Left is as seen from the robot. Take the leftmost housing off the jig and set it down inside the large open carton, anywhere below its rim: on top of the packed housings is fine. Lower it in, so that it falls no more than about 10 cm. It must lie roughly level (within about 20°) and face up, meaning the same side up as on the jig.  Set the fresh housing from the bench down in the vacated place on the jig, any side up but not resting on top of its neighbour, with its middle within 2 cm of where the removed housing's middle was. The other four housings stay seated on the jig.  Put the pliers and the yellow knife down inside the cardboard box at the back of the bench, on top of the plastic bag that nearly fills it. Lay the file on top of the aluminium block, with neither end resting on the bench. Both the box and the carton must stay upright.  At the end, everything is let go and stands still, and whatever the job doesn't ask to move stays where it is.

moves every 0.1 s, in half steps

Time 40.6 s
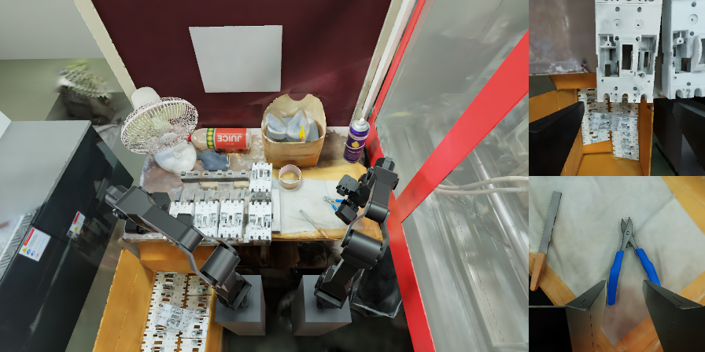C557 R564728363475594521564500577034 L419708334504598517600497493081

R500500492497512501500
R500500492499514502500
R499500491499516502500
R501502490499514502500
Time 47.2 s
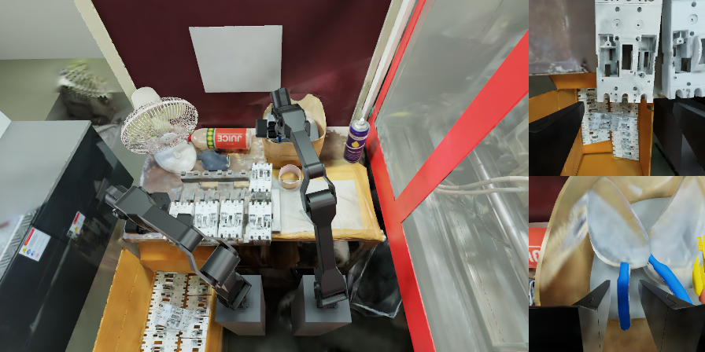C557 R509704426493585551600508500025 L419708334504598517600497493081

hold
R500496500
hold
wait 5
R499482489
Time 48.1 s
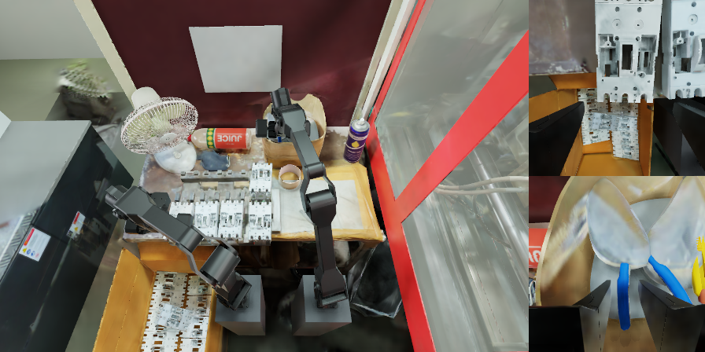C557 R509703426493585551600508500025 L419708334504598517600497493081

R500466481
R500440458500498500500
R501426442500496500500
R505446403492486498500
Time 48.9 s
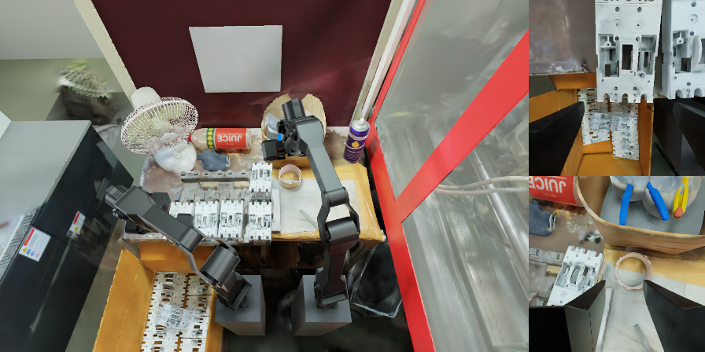C557 R515692390486591538598507521034 L419708334504598517600497493081

R561564393487472494500
R566574401489474495500
R566574403491474495500
R568574404493474496500
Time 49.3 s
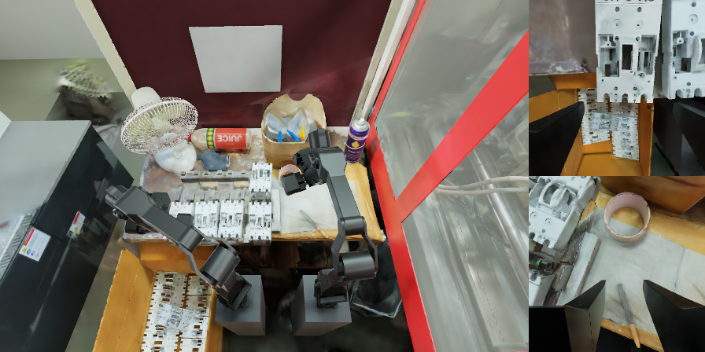C557 R528706369482594529592506538034 L419708334504598517600497493081

R568574404495474496500
R566574403499474497500
R565576405501476498500
R563570413503478497500
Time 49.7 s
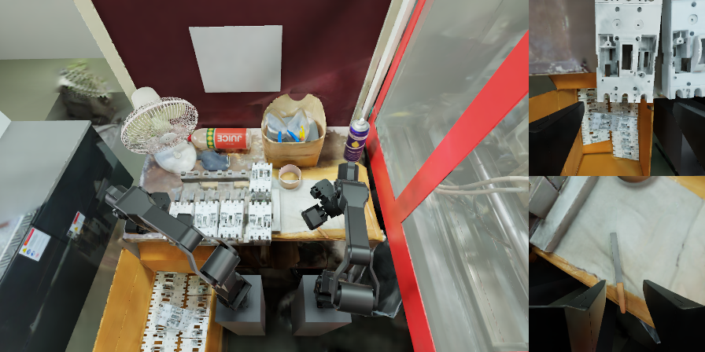C557 R540718352478594525586506551034 L419708334504598517600497493081

R559564418505480497500
R542548438505486497500
R530532457507490498500
R514514481505496497500
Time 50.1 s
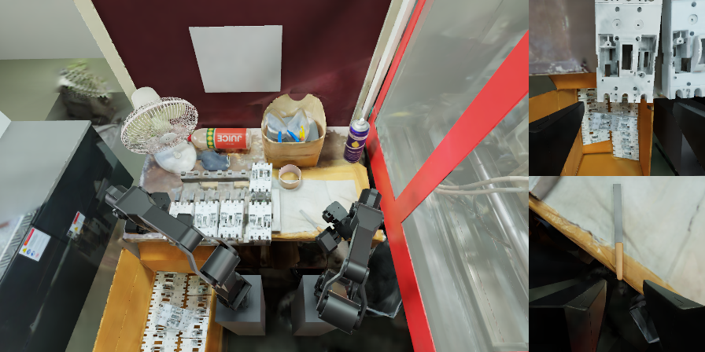C557 R549728338476594526579503561034 L419708334504598517600497493081

R504506495
hold
hold
hold
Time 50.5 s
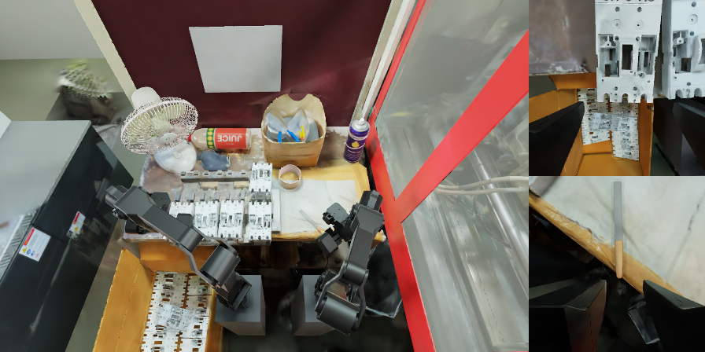C557 R549728338477593527579502561034 L419708334504598517600497493081

hold
R497510501
R495522503
R491536508500498500500
R488544511
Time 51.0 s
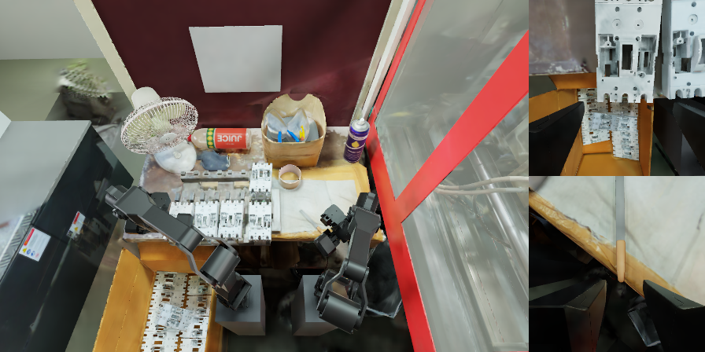C557 R548732339477593527579502561034 L419708334504598517600497493081

R488546513
R490544513
R493532510
R494522506
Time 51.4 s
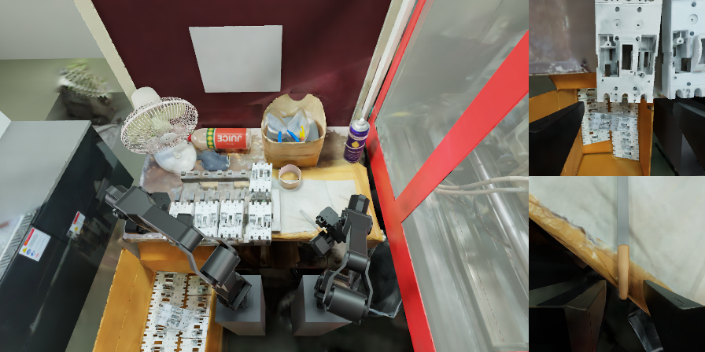C557 R546741341477593527578502562034 L419708334504598517600497493081

R496514505
R497510503
R499504502500498500466
R500500500500498500466
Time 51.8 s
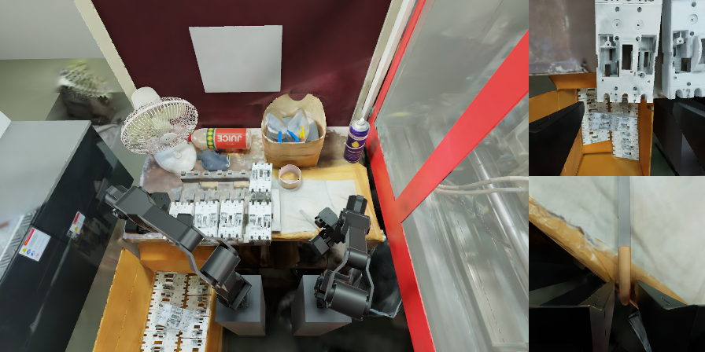C557 R546743341477594527578502562014 L419708334504598517600497493081

R499500502500500500481
R499500502500500500492
R500500500499500502492
R500500500500500500492
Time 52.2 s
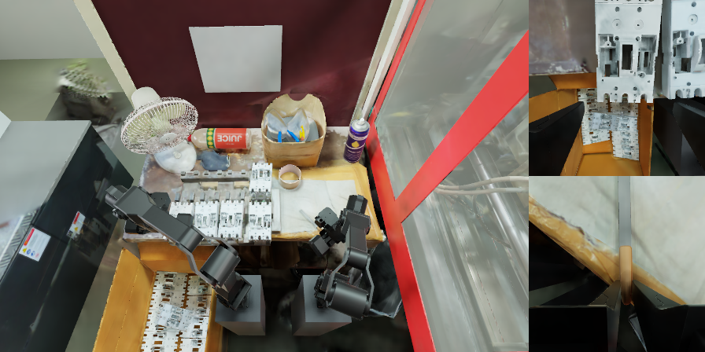C557 R546743341476593526578502562008 L419708334504598517600497493081

hold
hold
hold
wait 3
R498484499
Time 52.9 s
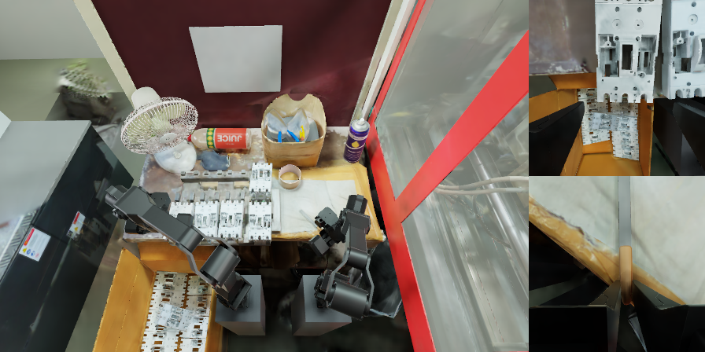C557 R546742341477594527578502562008 L419708334504598517600497493081

R497466501499502502492
R476454503498516512492
R455452505497530522492
R423460512492548537492
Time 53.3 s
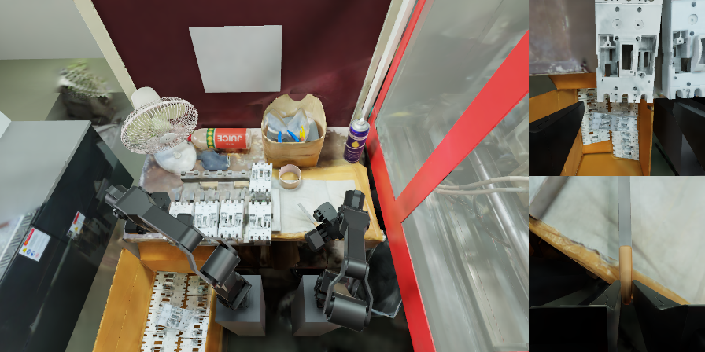C557 R539734342471591528586511550008 L419708334504598517600497493081

R403468514488560546492
R393474515478566550492
R391474512472566550492
R403480509475548540492
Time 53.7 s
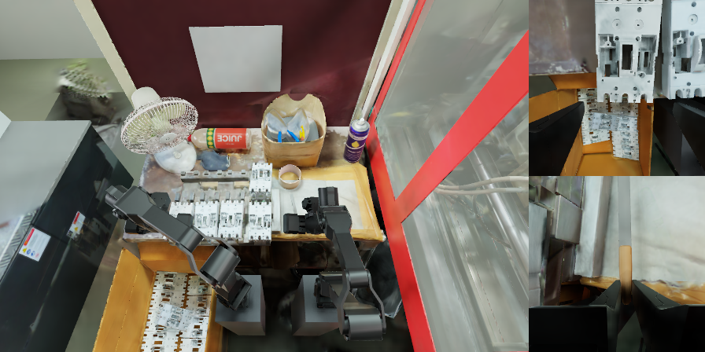C557 R519729345457585531590543505008 L419708334504598517600497493081

R414488509484532533492
R436498505493512521492
R451504502500502515492
R477504499
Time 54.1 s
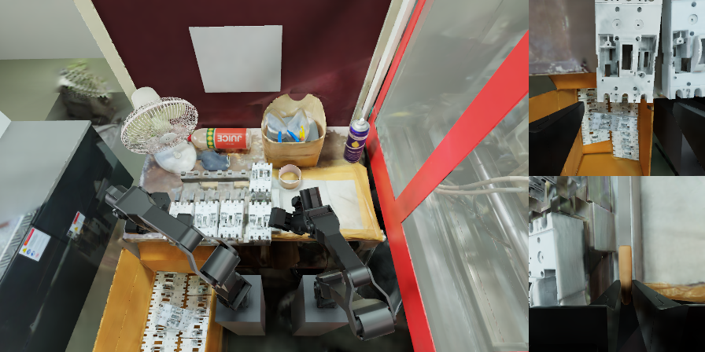C557 R507728346449580532584555495008 L419708334504598517600497493081

R492502500
hold
hold
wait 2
R493506502
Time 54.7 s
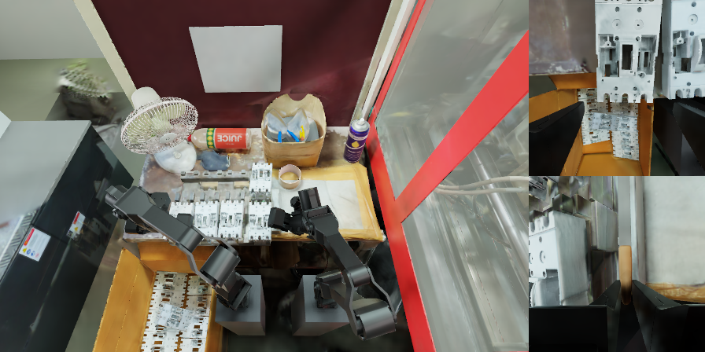C557 R507729346449580532583555495008 L419708334504598517600497493081

R486514506502498501492
R484522505
R486524506501498503492
R491522503
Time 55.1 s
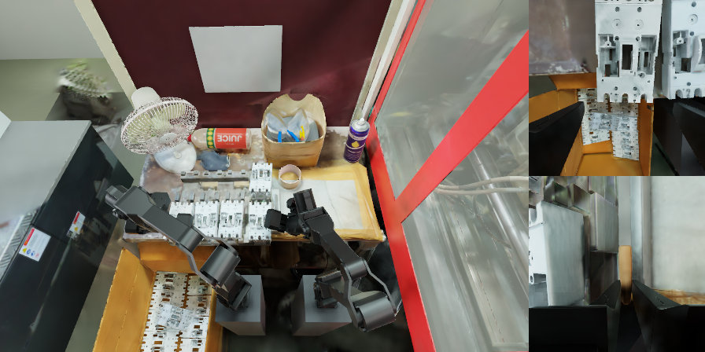C557 R504733347448579532583556497008 L419708334504598517600497493081

R496518501
R498510499
hold
R499500502500502500514
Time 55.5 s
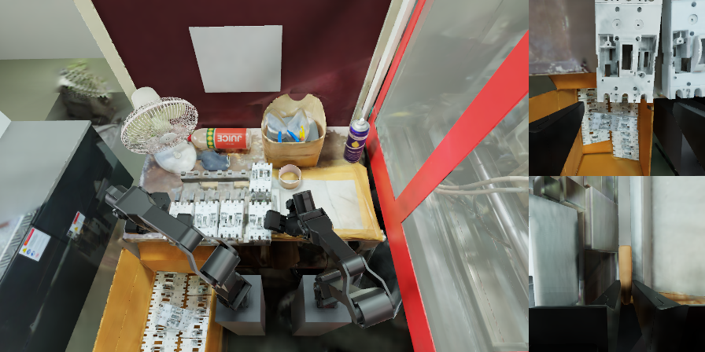C557 R503735347447579532583556497008 L419708334504598517600497493081

R500502500500502500510
R500500500500500500509
hold
hold
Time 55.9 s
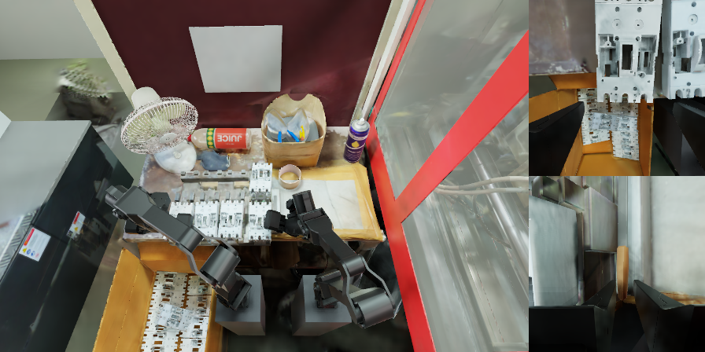C557 R503735347447579532582556497016 L419708334504598517600497493081

hold
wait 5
R511486493
R521470488501502498500
R536448478500504494529
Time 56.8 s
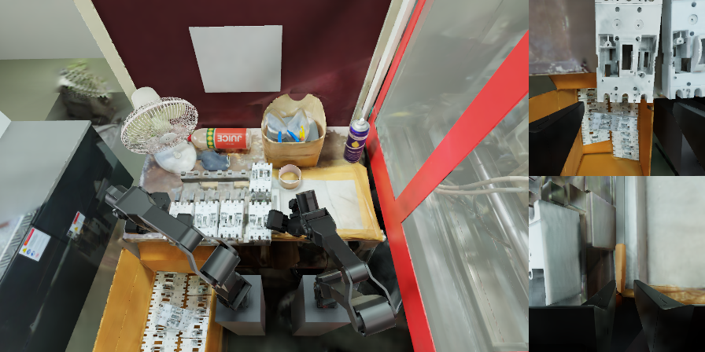C557 R505732346448579532583556496016 L419708334504598517600497493081

R545436470499504491529
R541444475498504493515
R529456480497502495500
R514478490
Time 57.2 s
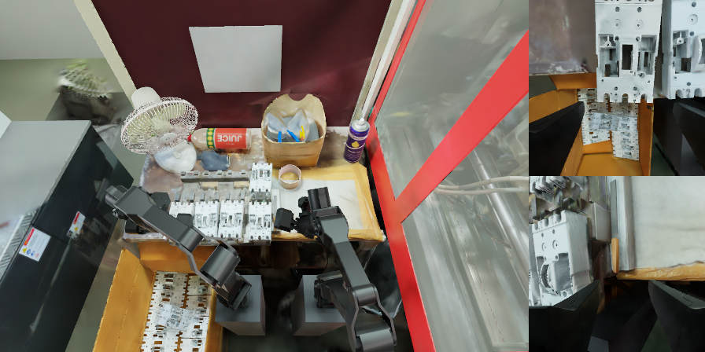C557 R513721342453582532585552493044 L419708334504598517600497493081

R503492497
hold
hold
hold
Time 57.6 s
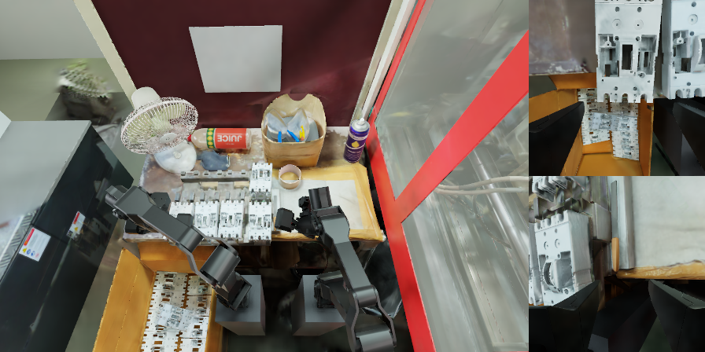C557 R513720341453582532585552493044 L419708334504598517600497493081

hold
hold
hold
hold
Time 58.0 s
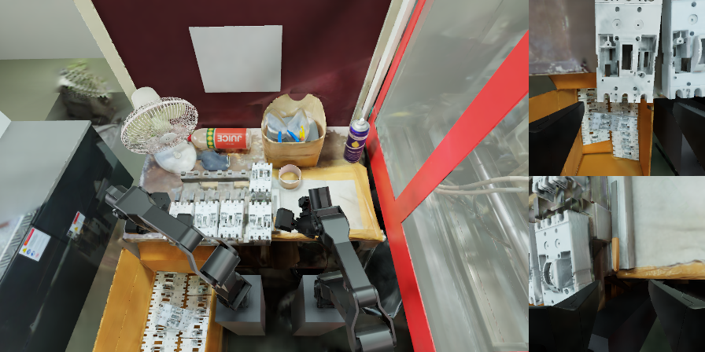C557 R513720341453582532585552493044 L419708334504598517600497493081

hold
hold
hold
hold
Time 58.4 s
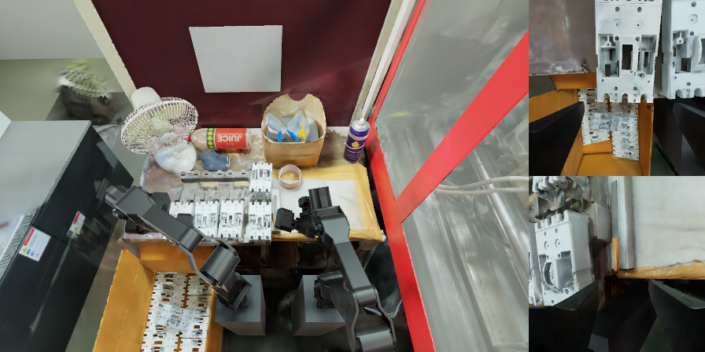C557 R513720341453582532585552493044 L419708334504598517600497493081

hold
hold
hold
hold
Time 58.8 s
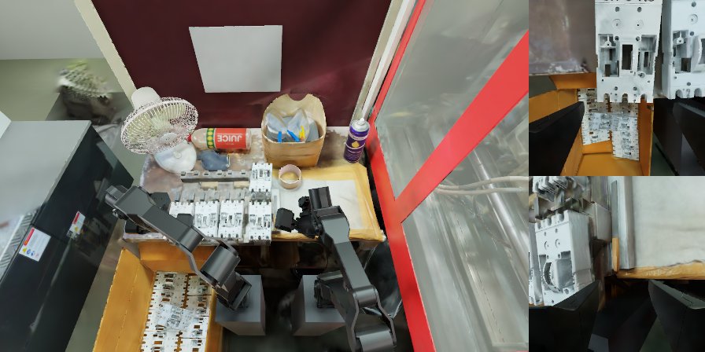C557 R513720341453582532585552493044 L419708334504598517600497493081

done
